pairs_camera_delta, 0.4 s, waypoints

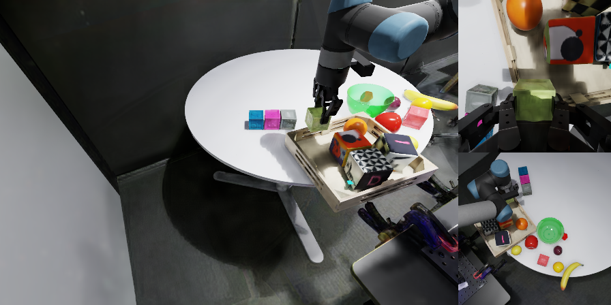R 273 -115 656, 9 70 71, 10 71 -70, 42. Camera 548, -8 -70 -71

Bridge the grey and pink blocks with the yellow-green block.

position x=-74 y=-67 z=+88 rotation rx=+0.6 ry=+6.8 rz=+7.1 grip=-40
